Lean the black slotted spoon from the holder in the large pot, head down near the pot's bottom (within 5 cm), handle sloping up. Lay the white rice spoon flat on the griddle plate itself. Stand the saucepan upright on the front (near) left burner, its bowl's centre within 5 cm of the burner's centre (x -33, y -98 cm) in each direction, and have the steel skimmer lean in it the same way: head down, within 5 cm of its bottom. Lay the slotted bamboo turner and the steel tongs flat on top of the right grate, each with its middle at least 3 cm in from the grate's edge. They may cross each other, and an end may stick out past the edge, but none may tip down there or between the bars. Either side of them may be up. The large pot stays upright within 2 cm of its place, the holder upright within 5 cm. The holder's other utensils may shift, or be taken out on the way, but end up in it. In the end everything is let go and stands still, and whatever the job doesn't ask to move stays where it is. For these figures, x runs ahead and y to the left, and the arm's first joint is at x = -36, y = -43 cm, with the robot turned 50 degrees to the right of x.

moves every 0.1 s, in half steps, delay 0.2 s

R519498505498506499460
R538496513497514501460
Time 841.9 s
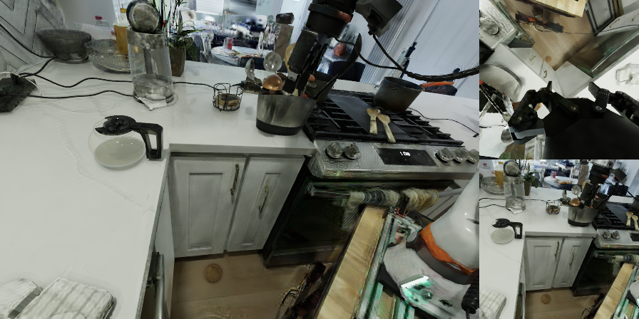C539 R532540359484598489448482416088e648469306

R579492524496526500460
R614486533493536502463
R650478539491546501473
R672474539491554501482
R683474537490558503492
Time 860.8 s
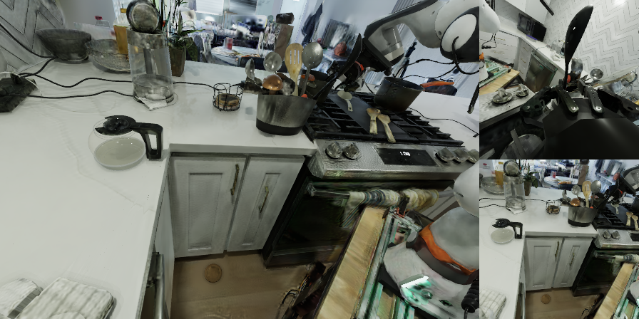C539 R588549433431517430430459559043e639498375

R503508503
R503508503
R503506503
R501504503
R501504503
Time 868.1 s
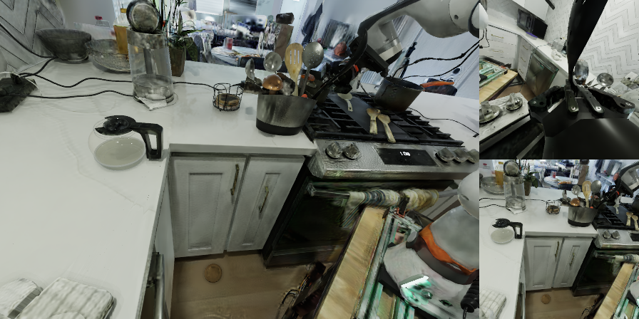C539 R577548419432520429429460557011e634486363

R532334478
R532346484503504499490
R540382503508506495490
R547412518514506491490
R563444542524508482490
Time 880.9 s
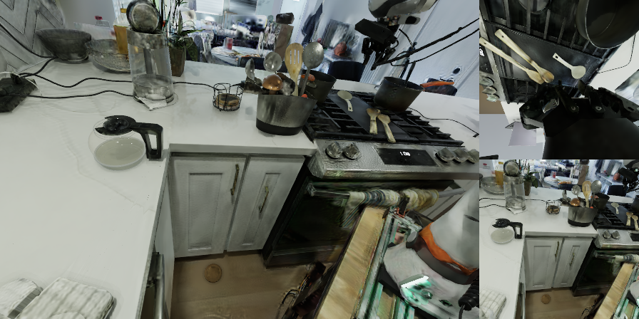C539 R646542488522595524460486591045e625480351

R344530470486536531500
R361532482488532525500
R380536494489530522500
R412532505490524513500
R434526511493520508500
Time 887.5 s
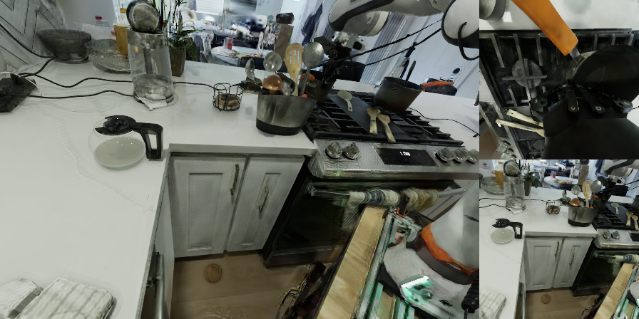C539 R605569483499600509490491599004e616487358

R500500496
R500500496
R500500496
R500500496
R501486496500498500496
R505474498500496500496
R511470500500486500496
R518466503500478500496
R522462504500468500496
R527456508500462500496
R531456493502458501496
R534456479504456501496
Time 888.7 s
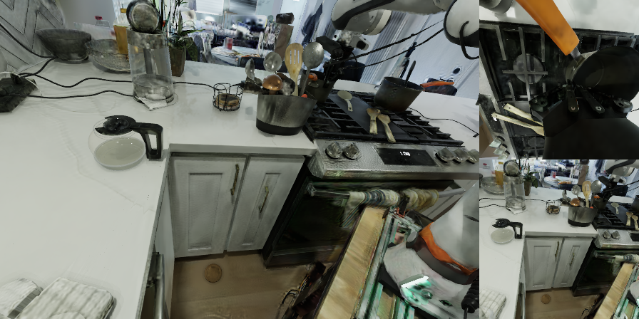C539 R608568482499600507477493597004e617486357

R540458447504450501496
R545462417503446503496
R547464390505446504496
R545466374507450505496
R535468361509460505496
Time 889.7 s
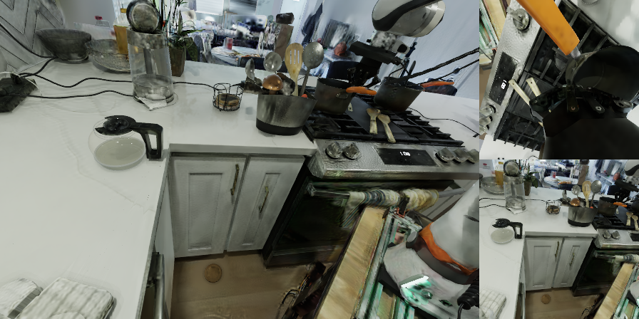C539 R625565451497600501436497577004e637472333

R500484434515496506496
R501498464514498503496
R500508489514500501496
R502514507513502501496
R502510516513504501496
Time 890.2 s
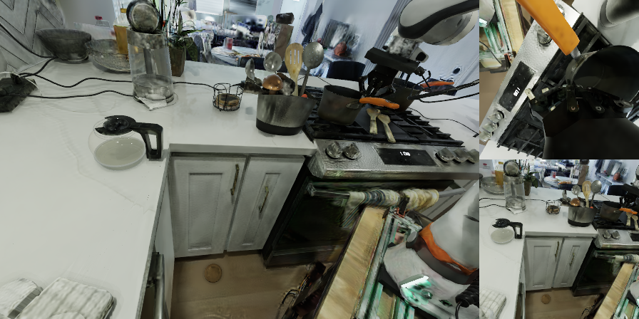C539 R627566433494600501431495573004e651469317

R504506519511504500496
R504502517509504499496
R505500515507504498496
R506498513505502498496
R506498513505502498496
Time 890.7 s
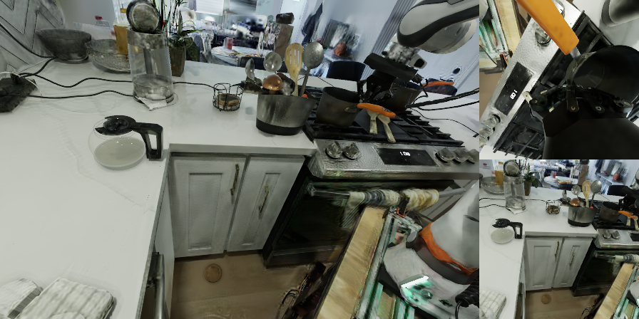C539 R626569433493600504431492572004e652469316

R506498513505502498496
R506498513505502498496
R506498511505502498496
R505496510
R505496508
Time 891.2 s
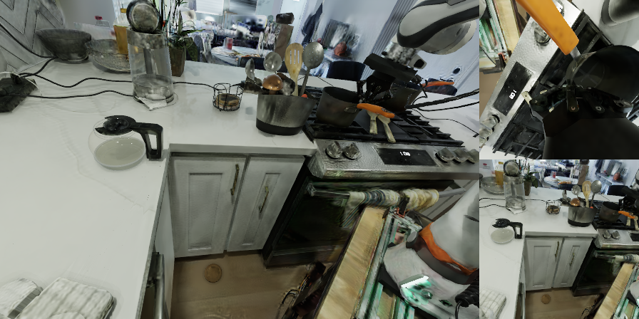C539 R626569433493600505431491572004e652469316

R504496506
R502496505
R500496504
R500496504
R499496504
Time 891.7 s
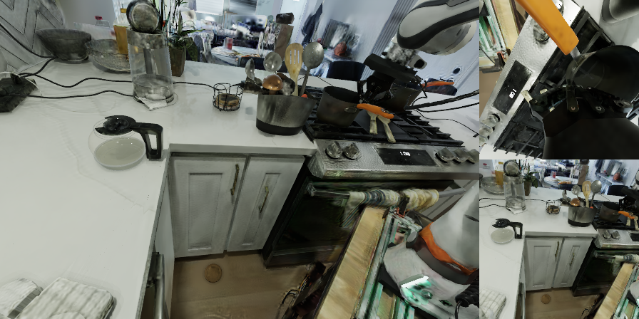C539 R627569434494600506432491573004e652469316

R499496502
R499496502
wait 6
R499498502500500500523
R499498502500500500523
R500500500500500500522
R500506494498500499512
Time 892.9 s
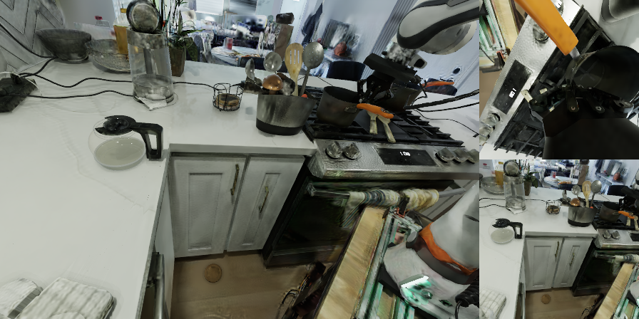C539 R627569434494600507432491573010e652469316

R500512489
R500512489
R500512489
R501510492
R500506494
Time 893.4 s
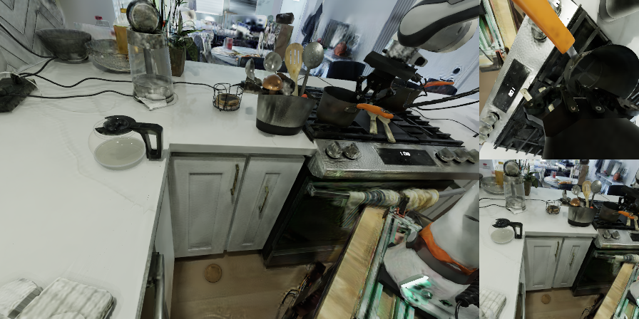C539 R627568435494600508432490573027e652469316

R501504498
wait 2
R503480499
R503462499
R504426495
R505394493
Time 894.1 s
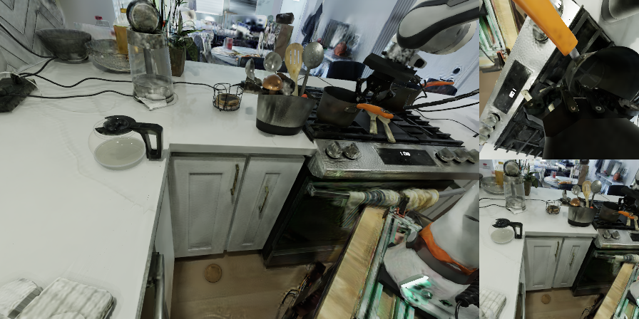C539 R627569434494600507432491573027e652469315

R499386491504496501500
R494392489508492501500
R481420488514484501500
R471444487519478501500
R455464484528468500500
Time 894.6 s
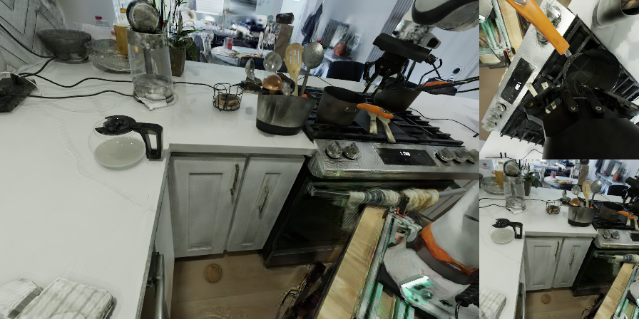C539 R626553434495599509430490571027e654470311

R439476485537460499500
R427482484545450500500
R419484482547446501500
R416482478549444502500
R414480477548442504500
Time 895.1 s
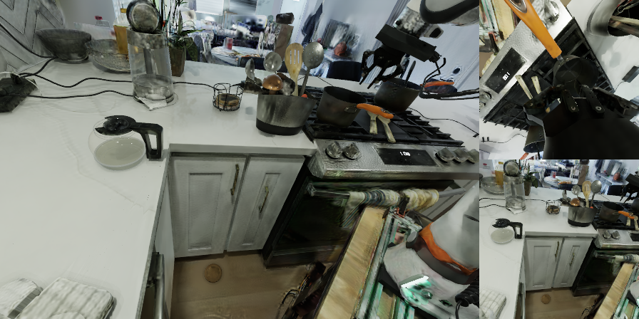C539 R617547434495596526418481554027e659471303

R415480476549442502500
R415480476549442502500
R415478476549442502500
R414478477549442500500
R405486478549442500500
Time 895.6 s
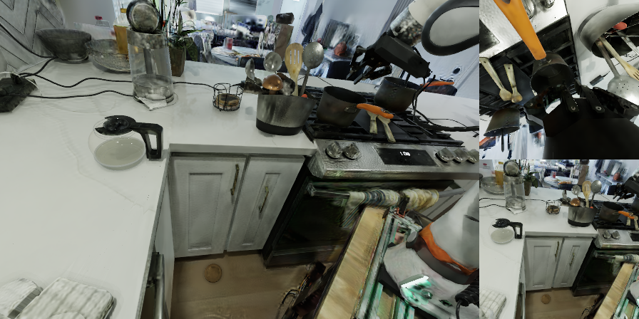C539 R602544433484585550406472518027e665474295

R397494477548442499500
R392508480543448500500
R391518483537454497500
R409522492529464498500
R428522502523474496500
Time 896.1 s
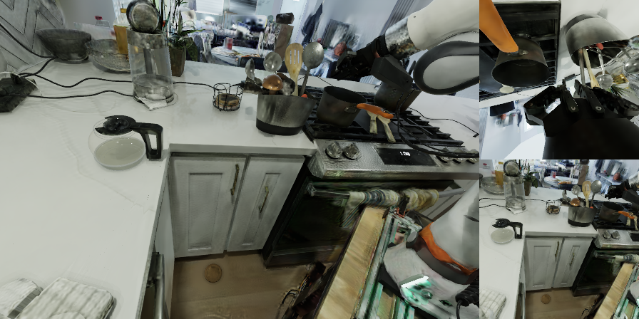C539 R584543429466568565406473478027e666475294

R460514510516484498500
R480504512511490498500
R494496510508494501500
R498490510506496500500
R501488509506496500500
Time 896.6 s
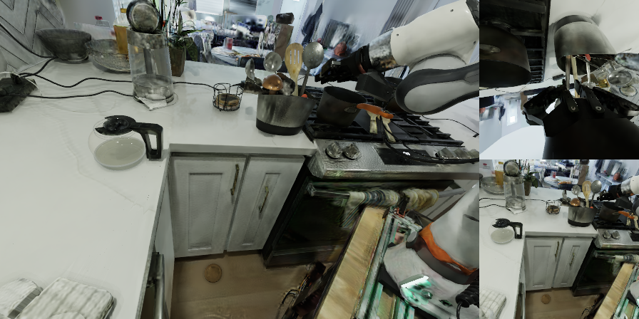C539 R573547428458562566410477464027e658471299

R501488509506496500500
R501490509506496500500
R502494507
R500498504
hold
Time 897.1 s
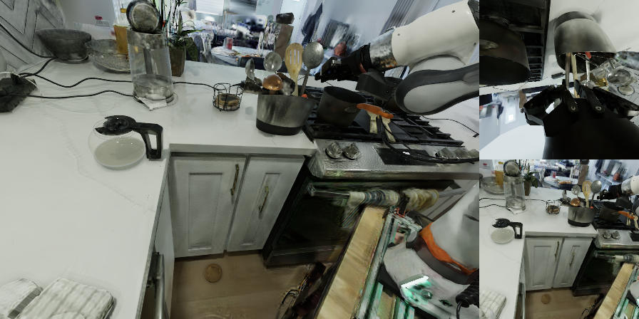C539 R573546428457560567410478462027e657471300

hold
hold
hold
R490510513
R482520525499500504500
R471534540
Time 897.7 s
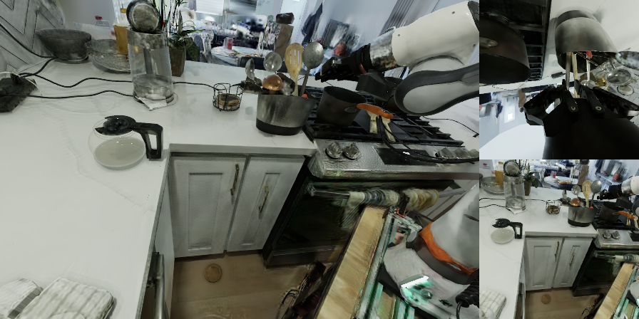C539 R573546429456560567410478461027e655471302

R465544551
R466542549
R466538545
R468528537496504505500
R473520530496504505500
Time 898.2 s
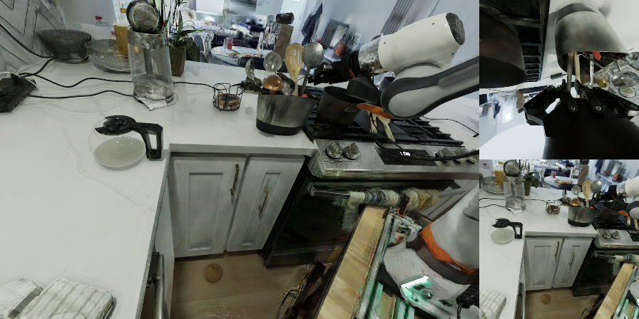C539 R569551435455560567411478460027e649469309

R481510521496504505500
R487504512497504503500
R491498507498504506500
R493496502498504506500
R494496500498504506500
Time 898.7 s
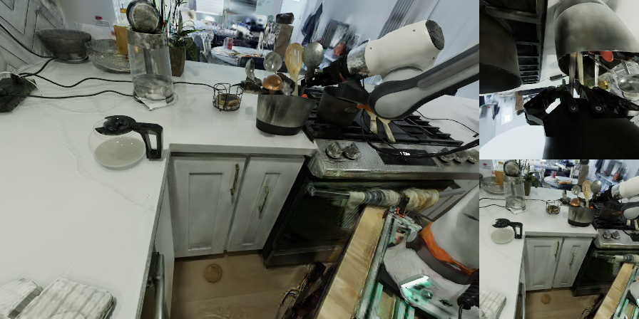C539 R567555439455560566411479460027e643469316

R494496500498504506500
R494496500499504504500
R494498498
hold
hold
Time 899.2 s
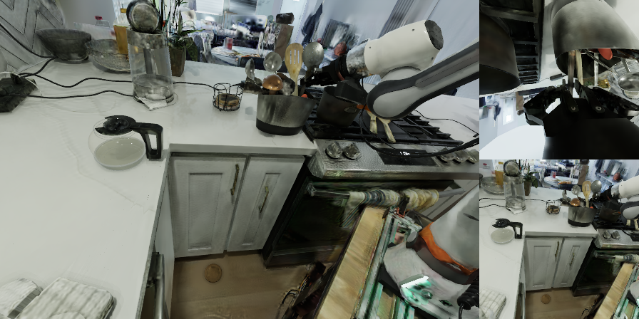C539 R566555439455560566411477461027e642469316

hold
hold
hold
hold
hold
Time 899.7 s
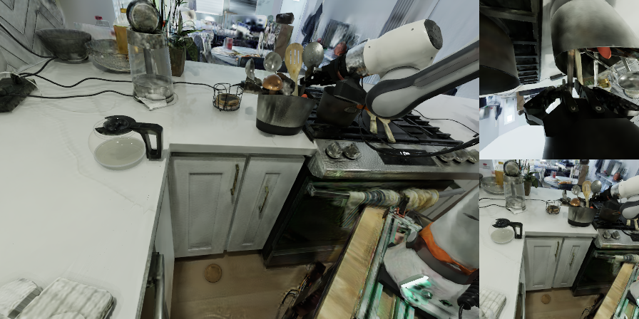C539 R565555439455560567411476462027e642469316

R501502498498500499472
R503502499498500499472
R503502499498500499476
R501502498498500499484
R501502498500500500484
R501502498500500500484
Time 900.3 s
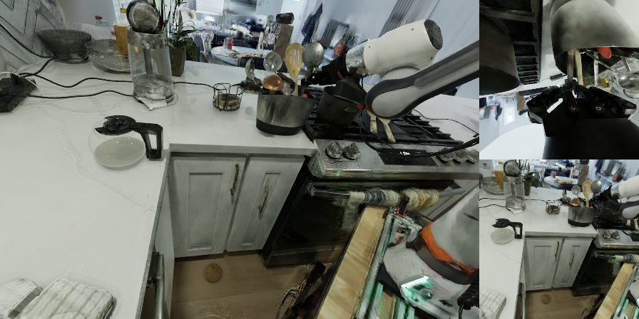C539 R566555439455560567411476462015e642469316

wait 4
R505482504
R511464511
R518426524
R524388537
R526348549
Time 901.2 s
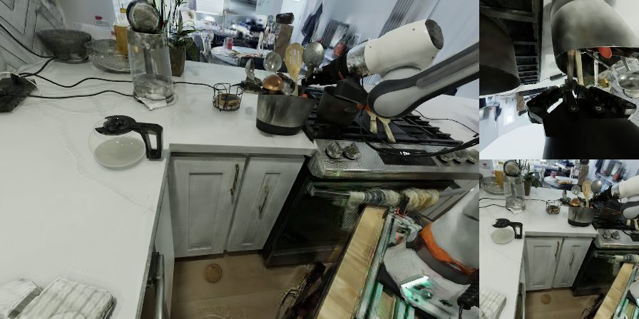C539 R566554440455560566411476461015e645469316

R529326552
R529334546499500502490
R528350539497500503490
R525388529491504507490
R523416524485508511490
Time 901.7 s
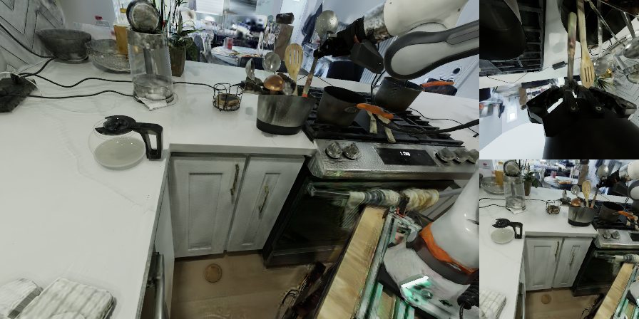C539 R572530449457559568410476464015e661471315

R525446518477518521490
R528464515472524528490
R535476514464534538490
R542480514459540544490
R548480514456546547490
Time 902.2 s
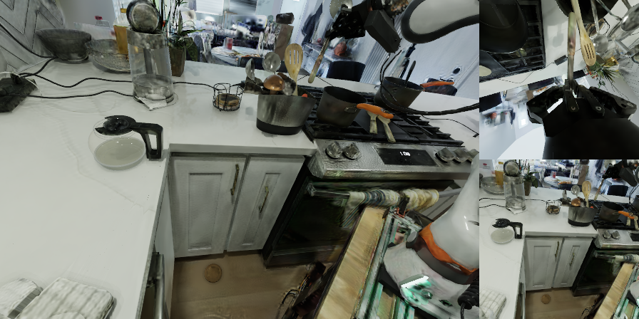C539 R578518454457562566410462477015e667473314

R553478514453548548490
R553478514453548550490
R553476514453550550490
R549482512453550550490
R544486513453550548490
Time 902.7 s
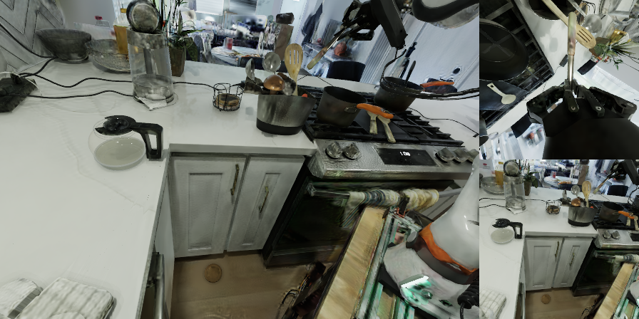C539 R587517456457567561424437517015e668473313

R538496513453552548490
R532504512452552546490
R527514515452554546490
R521522517451556543490
R514532518452558541490
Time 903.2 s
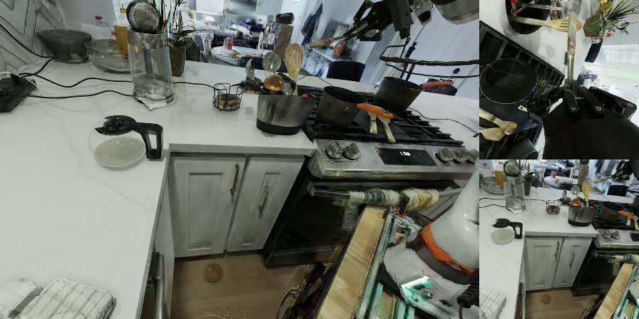C539 R595517458455570555458429556015e668473312

R508540518451558539490
R502546516451558539490
R498550516451560539490
R494552515451560537490
R495554513449560536490
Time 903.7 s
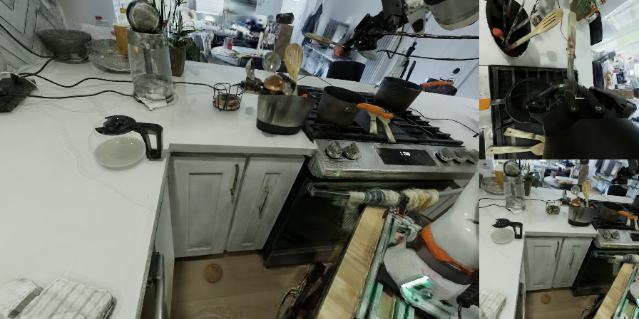C539 R599526459455574550501444583015e663472314

R493554512449558536490
R495552513451558537490
R495544513457554535490
R494538515460550532490
R493526512468538526490
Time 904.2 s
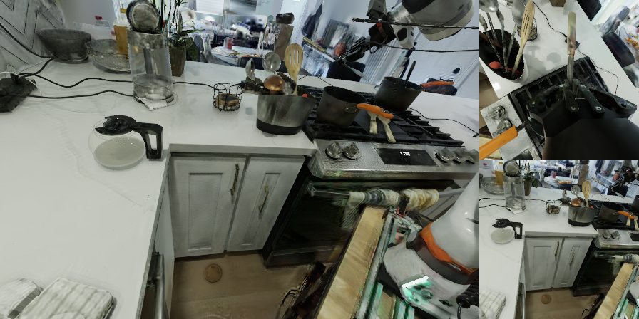C539 R599538460455578544543476587015e656470318

R494516510475530520490
R494502510483518515490
R495492509490510509490
R495486509493504506490
R495484509495502507490
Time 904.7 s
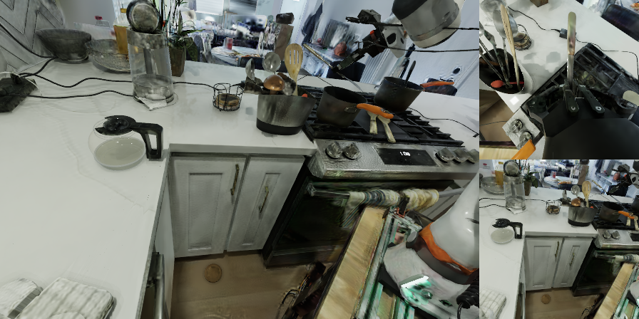C539 R598545460454579541562496578015e651470321

R495486509496502505490
R497486507496502505490
R497488507
R498492506
R499498504
